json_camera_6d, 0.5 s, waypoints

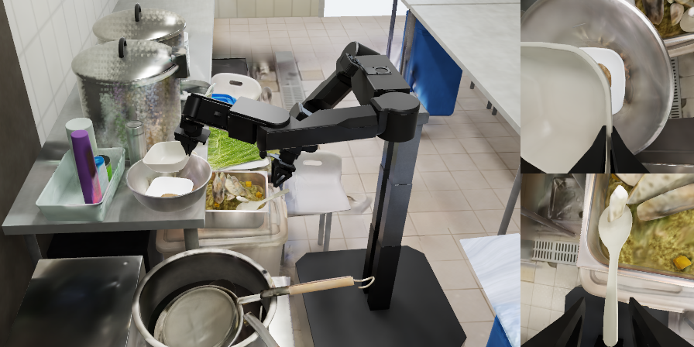R 54 31 2015, -41 86 31, -16 -40 90, 39. L -232 -68 1785, -22 72 65, 95 32 -3, 3. Camera 1164, 0 -83 -56
{"right": {"position": [0.054, 0.031, 2.015], "rotation": [-0.898, -0.321, -0.302, -0.161, -0.399, 0.903], "gripper": 0.039}, "left": {"position": [-0.232, -0.068, 1.785], "rotation": [0.228, -0.612, 0.757, 0.948, 0.318, -0.028], "gripper": 0.003}}

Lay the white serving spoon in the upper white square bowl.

{"right": {"position": [0.057, 0.069, 2.035], "rotation": [-0.915, -0.248, -0.318, -0.173, -0.471, 0.865], "gripper": 0.040}, "left": {"position": [-0.240, -0.016, 1.818], "rotation": [0.221, -0.621, 0.752, 0.947, 0.321, -0.013], "gripper": 0.000}}
